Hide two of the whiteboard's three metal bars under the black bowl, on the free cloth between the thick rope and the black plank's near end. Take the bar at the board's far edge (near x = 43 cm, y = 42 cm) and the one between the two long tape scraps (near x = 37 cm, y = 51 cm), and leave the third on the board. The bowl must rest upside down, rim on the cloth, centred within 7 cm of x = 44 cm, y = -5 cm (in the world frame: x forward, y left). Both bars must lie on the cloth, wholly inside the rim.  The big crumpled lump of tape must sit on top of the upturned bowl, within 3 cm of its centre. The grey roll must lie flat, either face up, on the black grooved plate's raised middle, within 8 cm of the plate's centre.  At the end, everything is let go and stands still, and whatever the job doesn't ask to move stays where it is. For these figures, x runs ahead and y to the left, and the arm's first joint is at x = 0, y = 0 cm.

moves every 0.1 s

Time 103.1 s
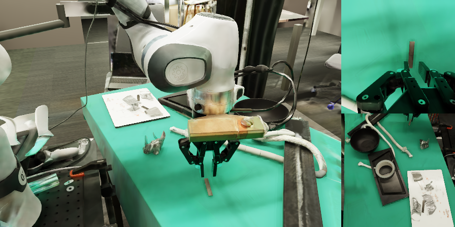C531 R521616370503600494400503492021e435473353

R476474544501500500500
R473479544
R472483542
R472486541501500501500
R473487541
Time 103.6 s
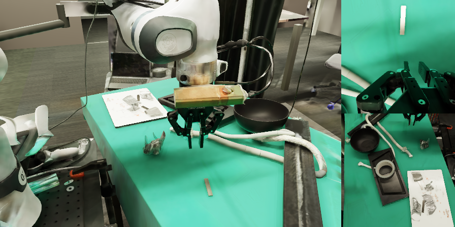C531 R514609387503600494401503490021e426470358

R473489541
R474489542
R474490542
R474491542
R475491543
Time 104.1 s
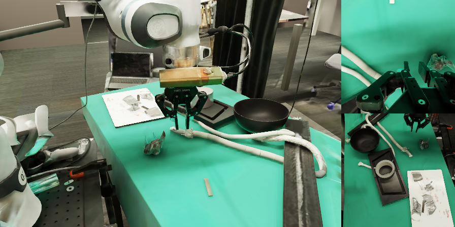C531 R506606403504600494401503490021e422469360

R476491543
R478491544501500501500
R478491545
R479492546
R479493546
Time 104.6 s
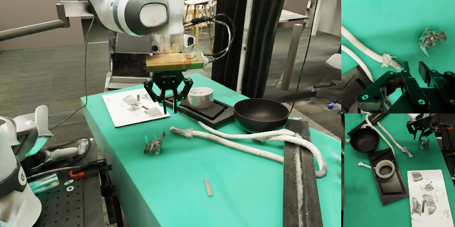C531 R498603419505600493401504489021e419469363

R479494546
R480496547
R480498548
R481499548501500503500
R482500548
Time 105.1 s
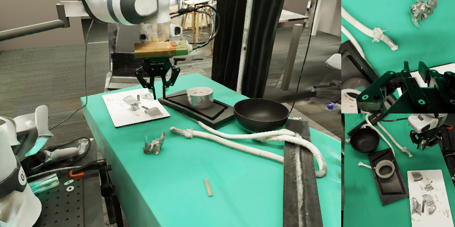C531 R489600435505600494401504489021e420470365

R483501548
R483501548
R483502549500499502500
R482502549
R482502549
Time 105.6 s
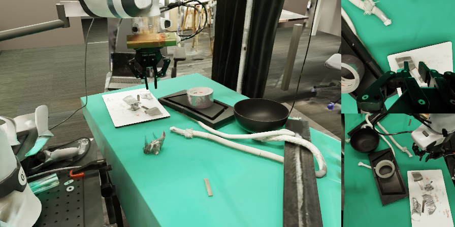C531 R482599452505600494401504488021e425472370

R482503549
R482503550
R482503550500499503500
R482504550500499503500
R483504550500499503500
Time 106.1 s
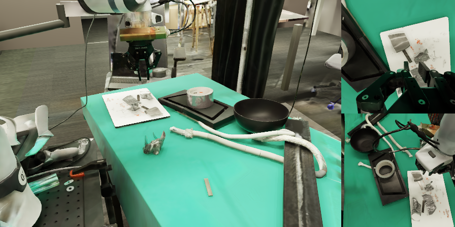C531 R475599468505600494401505487021e430475376

R483505549
R484505546
R486506543
R488506538
R490506534
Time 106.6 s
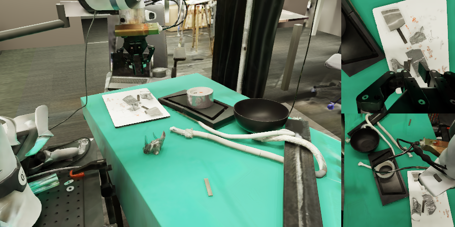C531 R469599483505600495401504487021e436480383

R491506530
R493506527
R496505520
R497506517
R497506515
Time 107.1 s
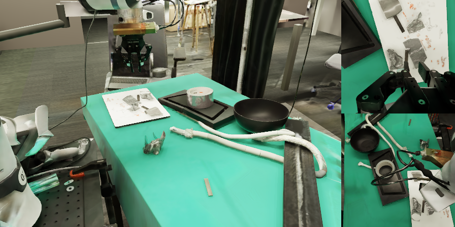C531 R466601490504600495401503487021e438483387

R498505513
R497505513
R497505513
R498505512
R498507511
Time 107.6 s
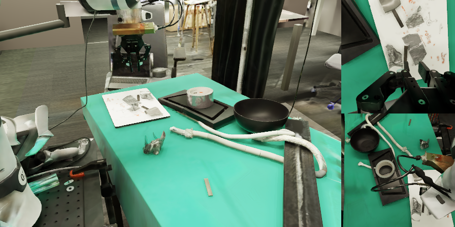C531 R464601493504600495401503487021e439485389

R499508510
R499507508
R500506507
R500504506
R501503505
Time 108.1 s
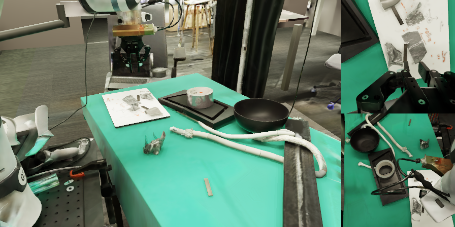C531 R464603494504600495401503487021e440487391

R501502504
R501502503
R500502503
R500502503
R500501502
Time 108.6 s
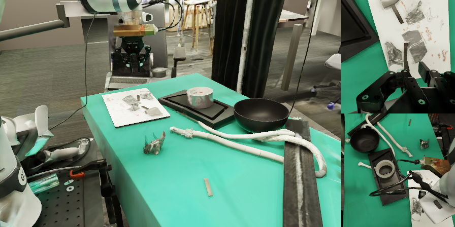C531 R464603495503600494401502487021e441487392

hold
hold
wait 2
R500513498
R500526497
R500537496
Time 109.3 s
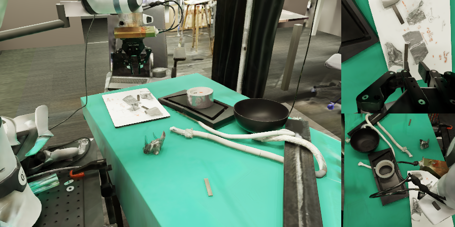C531 R465606495503600493401502486021e442489393

R499543497
R499542497
R498537498
R498531498
R498527499
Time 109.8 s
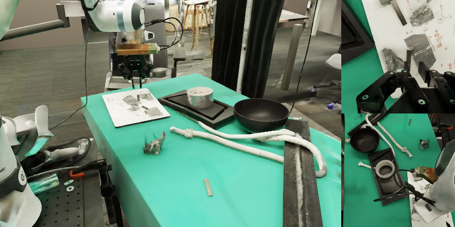C531 R465620494502600492401501486021e446494397

R498523499
R498521499
R498514499
R498513499
R498511499
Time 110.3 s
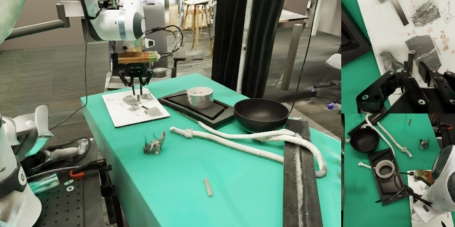C531 R465627493503600492401501486021e447497399

R498509499
R498510499
R498510499
R498509499
R498509500
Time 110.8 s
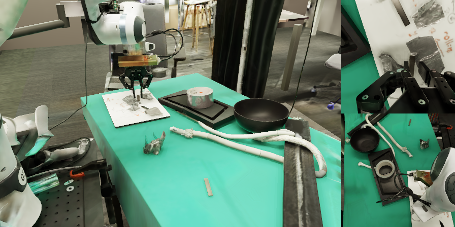C531 R465630493503600492401502486021e448499400

R498509500
R498507500
R497505500
R498503500
R498501501
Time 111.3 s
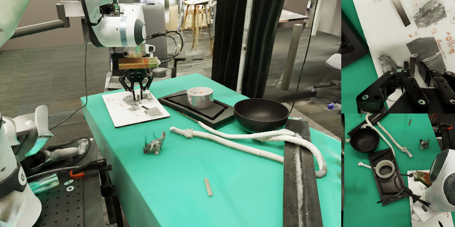C531 R465632493503600492401501486021e448499400

R498501501
R498501501
R498501499
R498501498
R499500497
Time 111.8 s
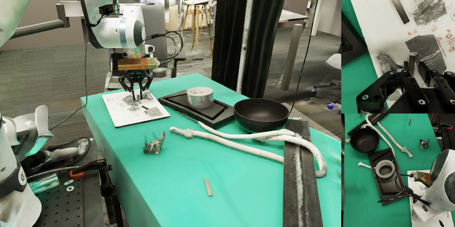C531 R465632494503600494401502487021e448499400

R500499497
R500499497
R500499497
R500499497
R500499497
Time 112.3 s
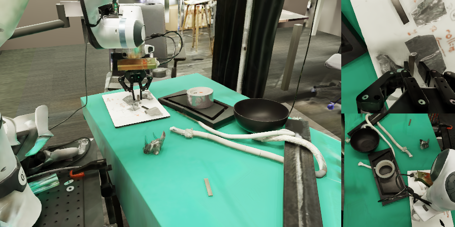C531 R465632494503600495401502487021e448499400

R500499497
R501499498
hold
hold
hold
hold
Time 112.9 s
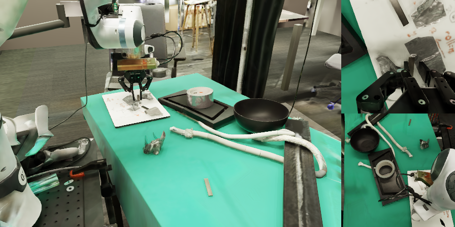C531 R465632493503600494401502487021e448499400

R500499500500500500479
R500499500500500500479
R500500500500500500482
R500500500500500500490
R499501500500500501491
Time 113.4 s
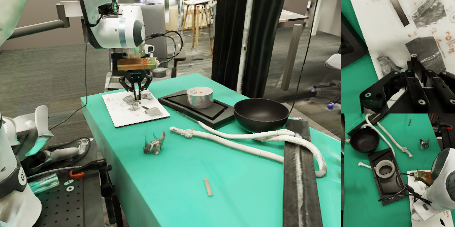C531 R465632493503600495401502487009e448498399

R499501500500500501491
R499489500
R499477500
R501464495
R502452490
R503451480
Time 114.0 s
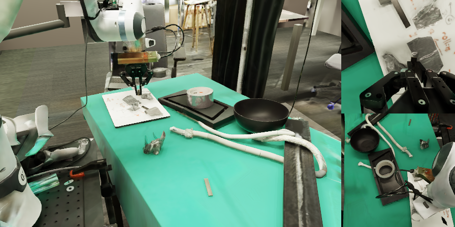C531 R467624492504600495401503488009e447495396

R505453472
R506461464
R507467459
R508473456
R508475455
